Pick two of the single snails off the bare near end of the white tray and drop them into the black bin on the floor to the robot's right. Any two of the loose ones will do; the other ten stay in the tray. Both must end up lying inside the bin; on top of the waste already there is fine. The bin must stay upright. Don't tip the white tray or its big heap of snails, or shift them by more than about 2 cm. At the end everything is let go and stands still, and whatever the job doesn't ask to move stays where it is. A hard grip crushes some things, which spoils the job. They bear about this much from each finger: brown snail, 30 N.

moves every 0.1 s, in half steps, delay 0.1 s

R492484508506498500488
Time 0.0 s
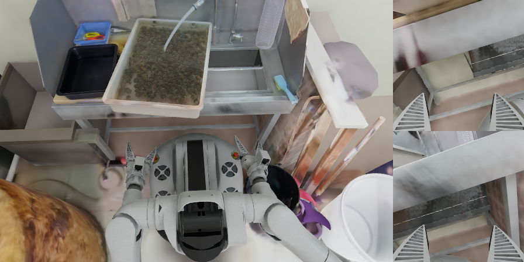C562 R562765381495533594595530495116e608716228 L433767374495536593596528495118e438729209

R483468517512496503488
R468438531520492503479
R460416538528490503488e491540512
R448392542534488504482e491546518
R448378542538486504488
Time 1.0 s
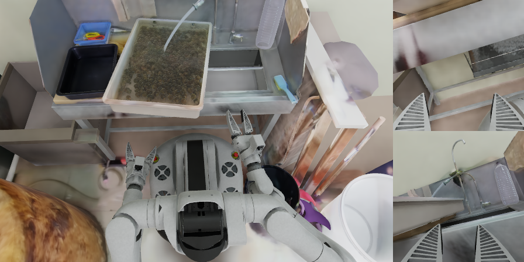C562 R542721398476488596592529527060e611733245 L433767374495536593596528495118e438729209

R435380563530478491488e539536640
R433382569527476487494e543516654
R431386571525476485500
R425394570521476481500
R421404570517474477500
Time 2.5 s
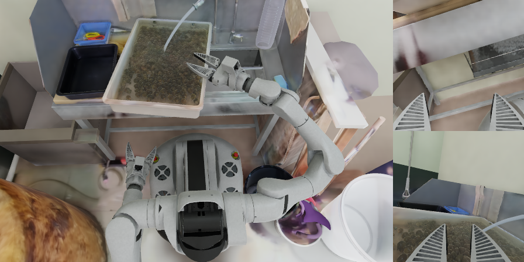C562 R494682431416510554552483584045e615716335 L433767374495536593596528495118e438729209

R475476477488478465500
R477480469486480465500
R484482459486482463500
R486486451484482461500
R495488442482484461500
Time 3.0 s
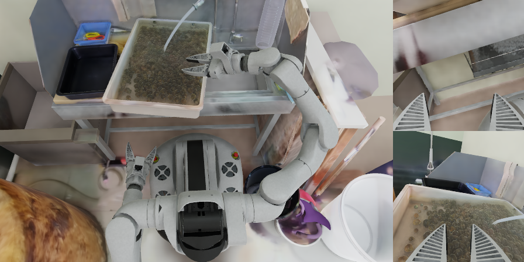C562 R489684424417545534529484594045e603694353 L433767374495536593596528495118e438729209

R499488434482486461500
R508490426482488459500
R514492423482490459500e463364484
R518488427484492463500e469376474
R519478431487496469500
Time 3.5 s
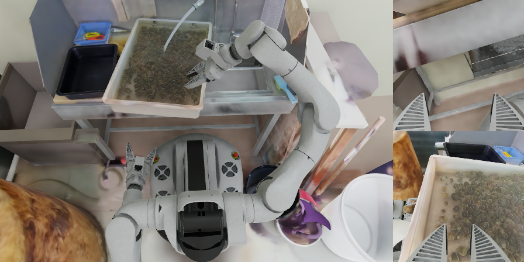C562 R492689407437577512515496599045e592666356 L433767374495536593596528495118e438729209

R512482449493498478500
R510492464495500484500
R505496482498500490500e493462482
R500496494e499476486
R498490502
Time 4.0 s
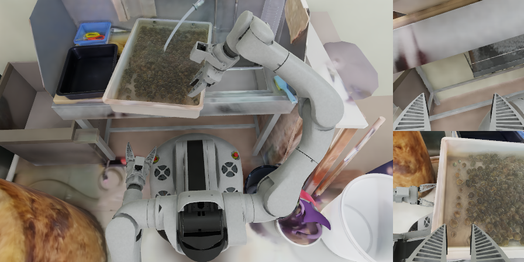C562 R495688397450586506513501599045e587651352 L433767374495536593596528495118e438729209

hold
hold
hold
R486508503498498498490
R474518507496496496490
R447538509492494490494
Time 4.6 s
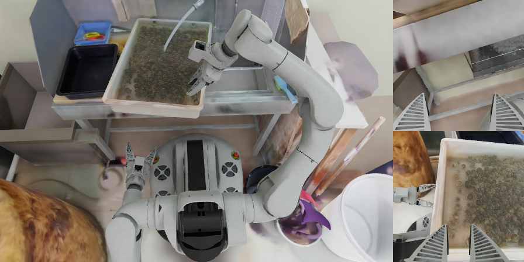C562 R493687398451587506512500599038e584649352 L433767374495536593596528495118e438729209

R427556515491492484500e405480517
R419570510489488479500e388468505
R418566508493488480500
R436560501495490484500
R454558494495492486500e424490492
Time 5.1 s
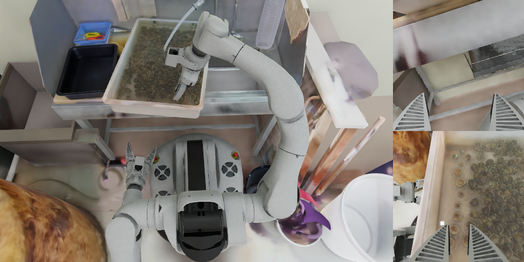C562 R478704401464593495507508599035e563645354 L433767374495536593596528495118e438729209

R472546493496494492500
R480530493
R492516496
R496508494
R498502496
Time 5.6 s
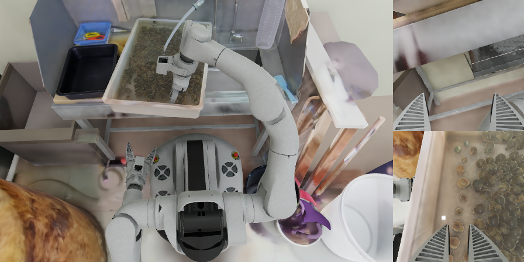C562 R473712400469595492504509599035e554644353 L433767374495536593596528495118e438729209

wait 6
R498504500
R498508500
R496510498
R496510498
R498510498
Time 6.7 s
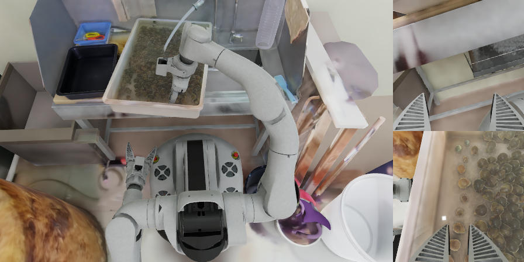C562 R472714400468595492504510599035e555645354 L433767374495536593596528495118e438729209

R498510498
R498510498
R496510498e502492494
R496510500e502492494
R498508502
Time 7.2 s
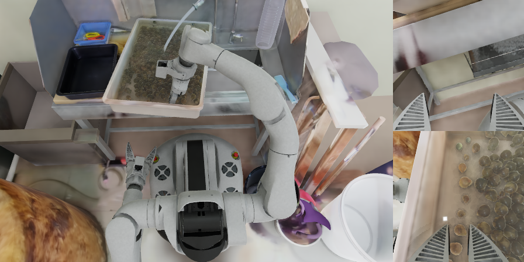C562 R471716399468594491505511599035e555645354 L433767374495536593596528495118e438729209

R498508502
R498508500
R498510500
R498512500
R498506500
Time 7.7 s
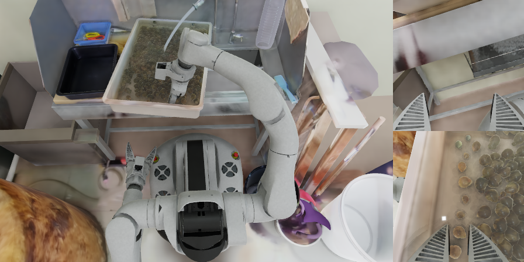C562 R471719399468595492504510599035e555645354 L433767374495536593596528495118e438729209

R498506500
R500500500
R500500500
R502498500
hold
R502498500500500500495
R502498500500500500495
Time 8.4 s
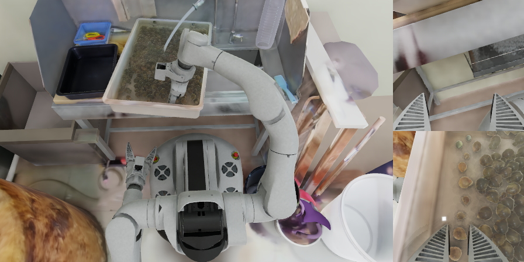C562 R470719399468594492504510599035e555645354 L433767374495536593596528495118e438729209

R502500500500500500495
R500500500500500500495
R500500500500500500495
R500500500500500500495
R500500500500500500495
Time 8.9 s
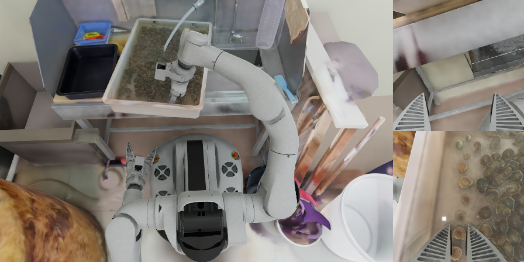C562 R470719399468594492504510599027e555645354 L433767374495536593596528495118e438729209

R500498500500500500495
R500498500500500500495
R500500500500500500495
R500500502500500500495
R500500502500500500508
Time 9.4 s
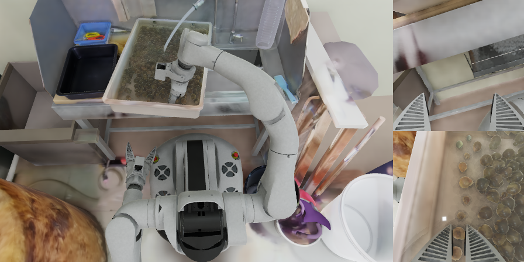C562 R470719399468594492504510599022e555645354 L433767374495536593596528495118e438729209

hold
hold
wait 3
R506484502
R512468503
R518438507506502502500
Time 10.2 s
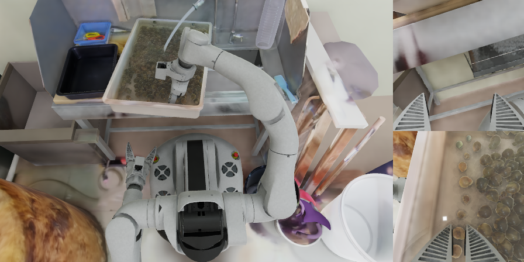C562 R471717399468594491504511599022e556644353 L433767374495536593596528495118e438729209

R522416509508506504500
R542406506516514507500
R558408503520520509500
R585408488518522509500
R605414481514522507500
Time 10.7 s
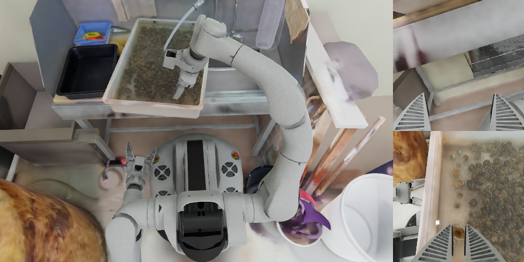C562 R481699400464593504514501599022e566635345 L433767374495536593596528495118e438729209

R617434472508518502500
R624452470504516500500
R618484468500514498500
R610506467496512498500
R606542465490508494500
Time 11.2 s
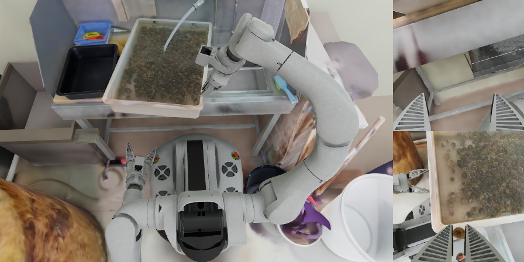C562 R510689393465593512527497596022e589629331 L433767374495536593596528495118e438729209

R602566463488506489500e556508457
R592586460487504487500e546510464
R578588462487502487500
R576600466485500487500
R574606468485500487500
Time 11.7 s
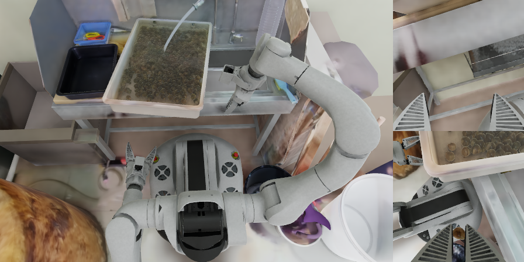C562 R534709385476597502532506594022e601633324 L433767374495536593596528495118e438729209

R570612465485500485500
R568614465485500485500e518522505
R568616463485498485500e516522509
R562614463485498487500
R562616463485498485500
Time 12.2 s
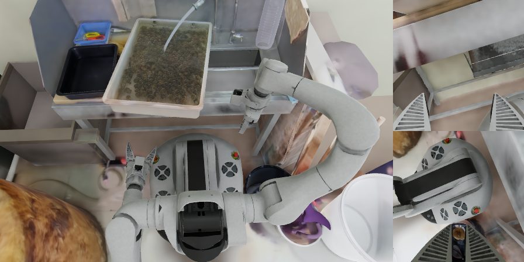C562 R552737376489599489534514593022e607640325 L433767374495536593596528495118e438729209

R562618463485498485500
R562620461485498485500
R560620459485498487500
R560620455487496487500
R560620453487496485500
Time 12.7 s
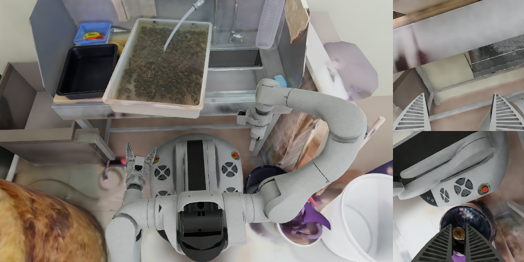C562 R569766367502597477535521591022e610650332 L433767374495536593596528495118e438729209

R560618451487498485500
R562620451487498485500
R563618449487498485500
R563620449489498485500
R563618447491498488500e509586524
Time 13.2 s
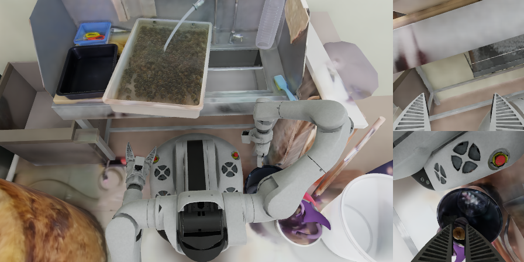C562 R585795357515594468537525590022e611664340 L433767374495536593596528495118e438729209

R563618445491498488500e509590520
R563616441491500486500
R563614441493500486500
R559604443493498488500
R555594447494498490500
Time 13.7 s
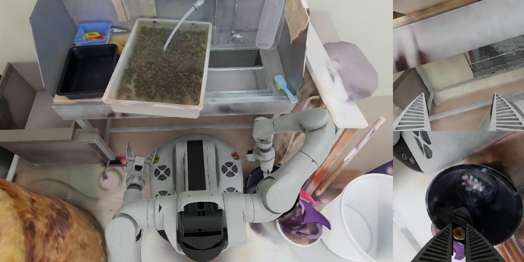C562 R601823345526589462538526589022e612684345 L433767374495536593596528495118e438729209

R544578458496498492500e506566494
R538566464498500494500e506558490
R530548469
R521536477500500496500
R510518490
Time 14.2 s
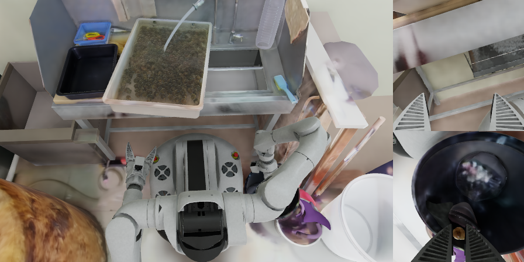C562 R611839336531587461539526588022e612696344 L433767374495536593596528495118e438729209

R502506496
hold
hold
R498500500500500500514
R500500500500500500512
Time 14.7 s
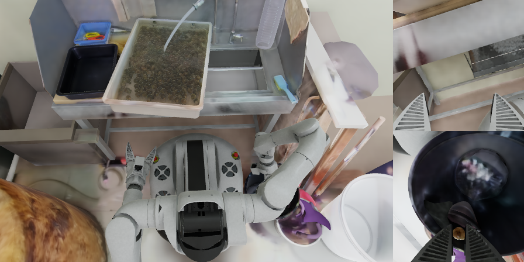C562 R611840335532586461539525589024e612698344 L433767374495536593596528495118e438729209

R500500500500500500509
hold
hold
hold
hold
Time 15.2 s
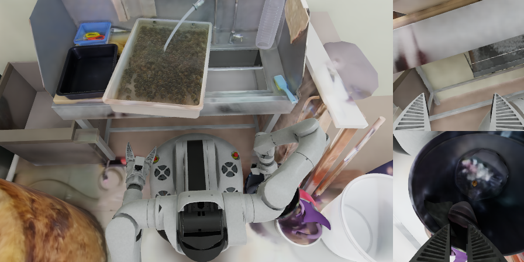C562 R611840335532586461539525589030e612698344 L433767374495536593596528495118e438729209

hold
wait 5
R490484510500502502500
R481470517
R465442530502502506500
R450422540502502508500
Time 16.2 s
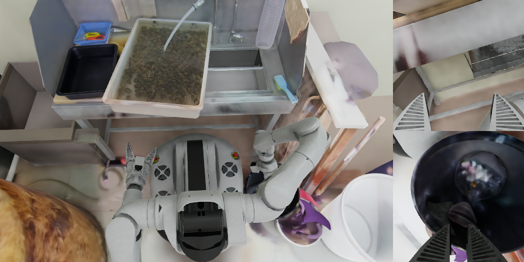C562 R609836337531587461539526588030e612695344 L433767374495536593596528495118e438729209

R439402553506504510500
R435392557505504512500
R431386563507504512500
R433384561509504512500
R435382559511502513500
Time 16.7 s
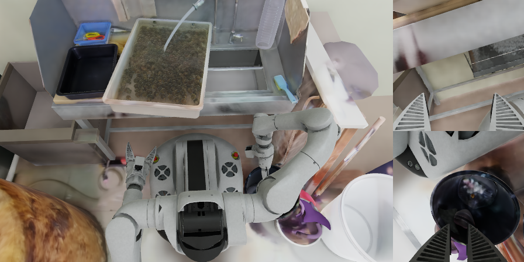C562 R594812349521590463540526588030e612679343 L433767374495536593596528495118e438729209

R433380557511502513500
R433380555511504515500
R435380553513504515500
R433380551513502513500e487422473
R434380549513502513500e483422473
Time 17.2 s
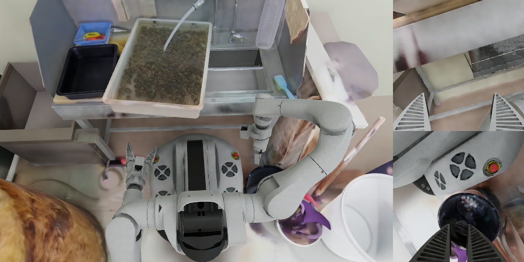C562 R577784362509595471540523589030e612662338 L433767374495536593596528495118e438729209

R435378553515502515500
R435376551517502515500
R434376547517502515500
R436378545515502515500
R438378543515502517500e482444465
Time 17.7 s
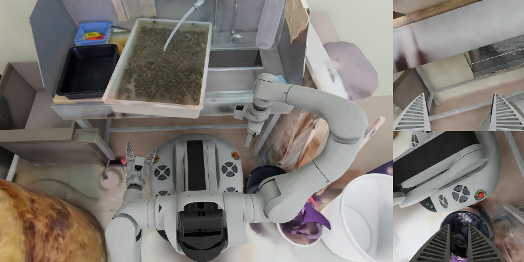C562 R561754373497598483539517591030e608647332 L433767374495536593596528495118e438729209

R436378539517500517500e482444465
R434376541519500515500
R430376539517500517500
R432380535517500517500
R430382535517500517500
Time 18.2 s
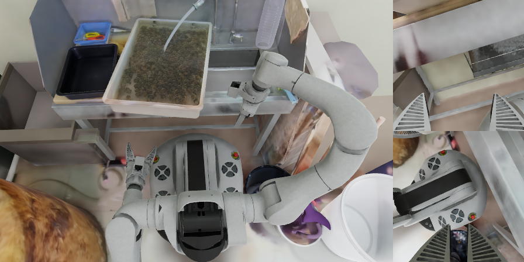C562 R544725383482598497538510592030e604636325 L433767374495536593596528495118e438729209

R424384532515498517500
R420388532515498517500
R412396532515496517500
R406402532513494517500e452470506
R392420531509490514500e441476521
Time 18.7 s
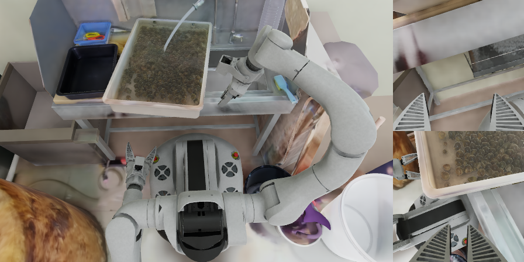C562 R523697391467594510535502594030e596630325 L433767374495536593596528495118e438729209

R382434532509488512500
R372466530503486512500
R368486530501486512500
R365508528500484510500
R365518526500484508500
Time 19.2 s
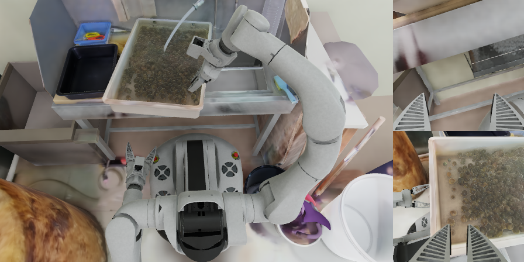C562 R492684399455589511525501597030e579628334 L433767374495536593596528495118e438729209

R365536524498482506500
R365546520498482508500e408556572
R369560512496480508500e413570570
R381576514492482506500
R398584505490482504500
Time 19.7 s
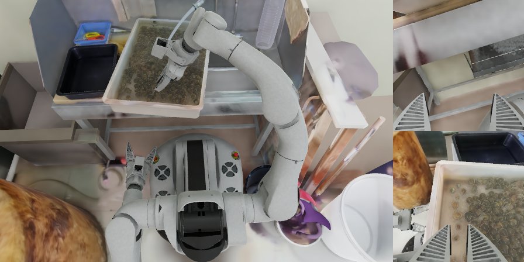C562 R459692404447585502510503599030e558638349 L433767374495536593596528495118e438729209

R412586494490480502500
R438578491492484500500
R456572490492490498500
R474554493496496498500
R484538495
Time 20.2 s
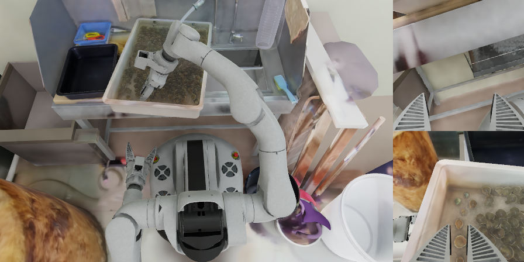C562 R442709403447584490498510599030e542653356 L433767374495536593596528495118e438729209

R492518496
R498506498e502512506
Re502510506
R504506500
R504504500
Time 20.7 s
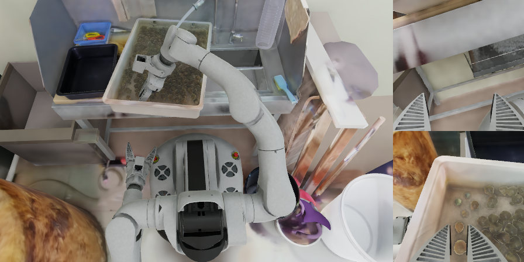C562 R440712402447584490498510599030e541655357 L433767374495536593596528495118e438729209

R504504500
R504502502
hold
hold
hold
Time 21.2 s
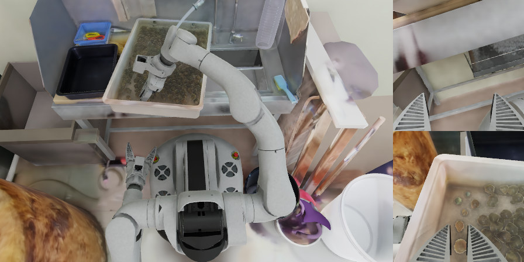C562 R440713402447584490497510599030e541655357 L433767374495536593596528495118e438729209

hold
R496504500
R494506500
R492508500
R492508500
R490508500
R490508500
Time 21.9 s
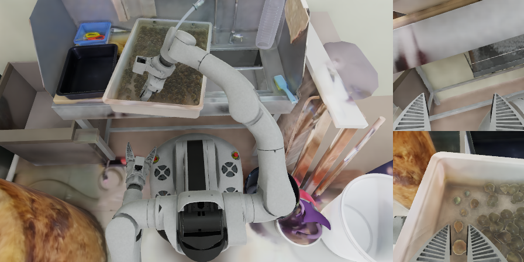C562 R440714403447584490498511599030e540656357 L433767374495536593596528495118e438729209

R490508498
R490508498
R490508496
R490508496
R488508493
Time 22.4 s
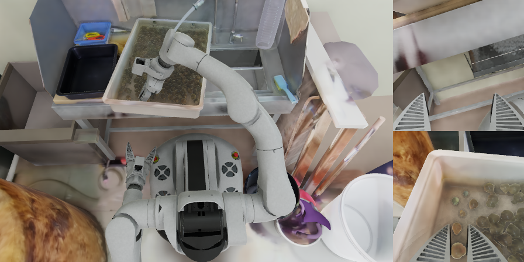C562 R438716403447585490498510599030e540658358 L433767374495536593596528495118e438729209

R488508493
R488508493
R488508493
R490506494
R492504494
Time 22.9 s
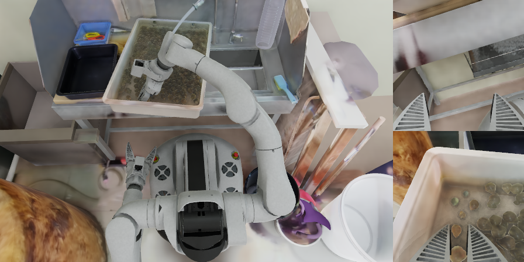C562 R437719403448585491498510599030e539659358 L433767374495536593596528495118e438729209

R492502494
R492502494
R492500494
R500500500
hold
hold
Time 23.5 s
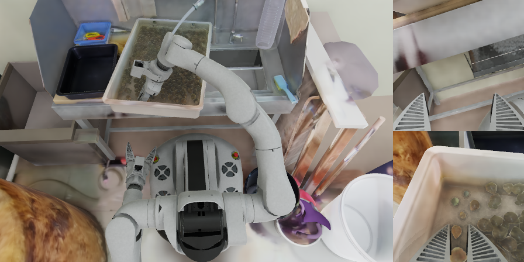C562 R437719403447584490498510599030e539659358 L433767374495536593596528495118e438729209

hold
R498500498500500500495
R498500498500500500495
R500500498500500500495
R500500498500500500495
R500500500500500498495
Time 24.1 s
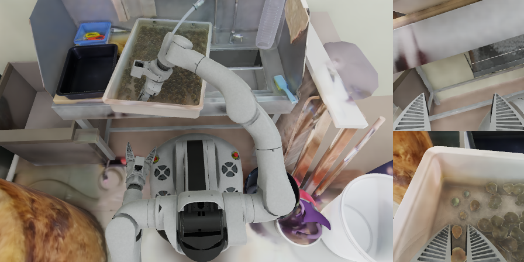C562 R437719403447584490498510599026e539659358 L433767374495536593596528495118e438729209

R500500502500500498495
R500500502502500500495
R502500500500500500495
R502500502500502500495
R500500502500502500495
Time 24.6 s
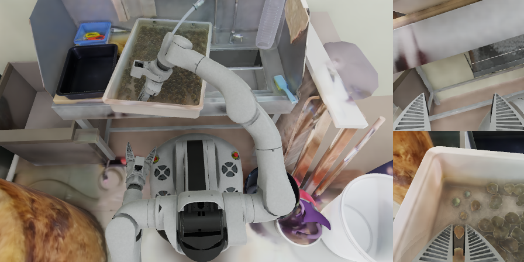C562 R437719403447584490498510599019e539659358 L433767374495536593596528495118e438729209

R500500500500500500495
hold
hold
R500500500500500500508
hold
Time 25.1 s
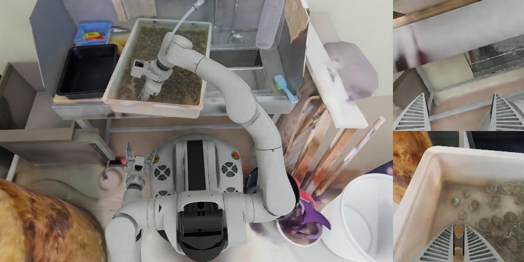C562 R437719403447584490498510599017e539659358 L433767374495536593596528495118e438729209

hold
hold
R508486500
R516472503
R534442510502502500500
R545422514504504500500
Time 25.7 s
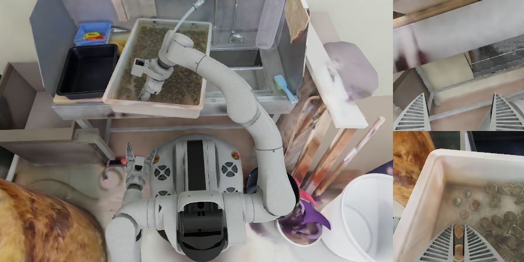C562 R439716403447584490498511599017e541657357 L433767374495536593596528495118e438729209

R567408515508512500500
R582404512510518498500
R600408501508520498500
R612416495506518498500e596444471
R625432492504518496500e600456469
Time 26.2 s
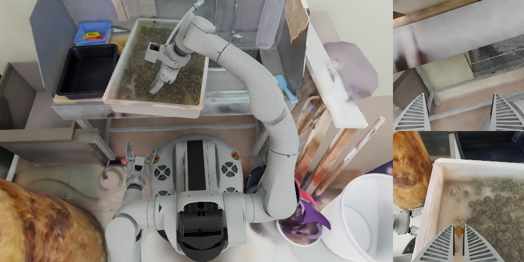C562 R458696404448586500509505599017e555643352 L433767374495536593596528495118e438729209

R631446490502518496500
R635458486500518494500
R637466485500518494500
R635482478500516494500
R635496476498516494500
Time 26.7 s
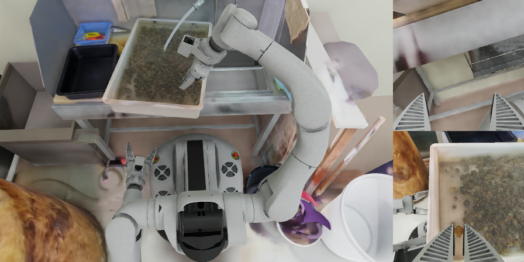C562 R490686400453588508523504597017e579635342 L433767374495536593596528495118e438729209

R631520472496514494500
R626536470494514494500e583502442
R616558470492512492500e571506447
R600564467492508490500
R588582466490504490500
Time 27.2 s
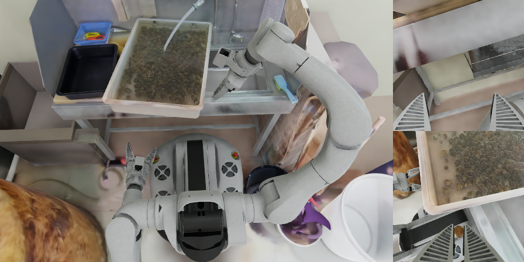C562 R521697394461592507535507593017e599636331 L433767374495536593596528495118e438729209

R586594470488504489500
R580602470486504489500
R574606469486504489500e533524484
R570610469487502487500e527522485
R562604469488500489500
